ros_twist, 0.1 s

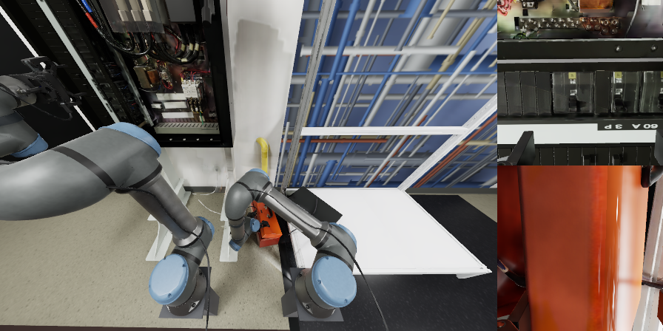R 436 -124 223, 14 -70 -70, 14 -68 72, 87. L 520 690 1268, 100 -1 0, 0 0 -100, 87. Camera -107 3 1362, 76 1 -64, 1 -100 0

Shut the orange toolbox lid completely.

right_twist: {linear: {x: -0.005, y: 0.031, z: -0.048}, angular: {x: -0.31, y: -0.06, z: 0.05}}
right_gripper: {position: 0.087}
left_twist: {linear: {x: 0.000, y: 0.000, z: 0.000}, angular: {x: 0.00, y: 0.00, z: 0.00}}
left_gripper: {position: 0.087}
